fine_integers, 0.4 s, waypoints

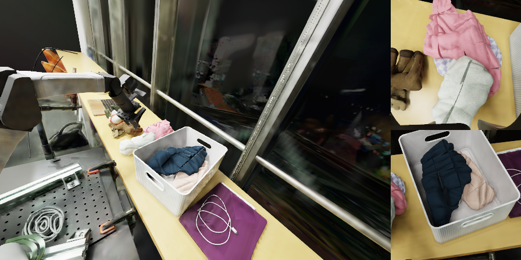R 451 258 172, 51 24 -83, 41 -91 -1, 61. Camera 300 -398 566, 59 65 -49, 80 -56 21
45128,25786,17167,-28141,-6020,-8596,6130

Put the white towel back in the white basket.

44280,26851,14855,-28641,-6091,-7848,6102
